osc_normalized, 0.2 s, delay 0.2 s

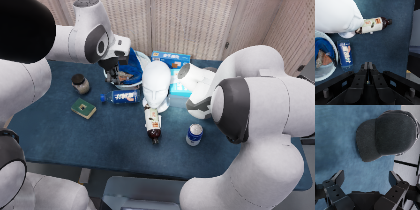R 473 -355 132, 4 -69 -72, 3 -72 69, 85. L 440 125 316, 0 -10 -100, -100 -1 1, 1. Camera -100 -71 996, 54 4 -84, 7 -100 0

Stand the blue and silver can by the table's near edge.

[-0.142, 0.193, 0.074, 0.292, 0.053, -0.178, -1.00, 0.223, -0.264, 0.015, -0.034, -0.008, -0.017, 1.00]
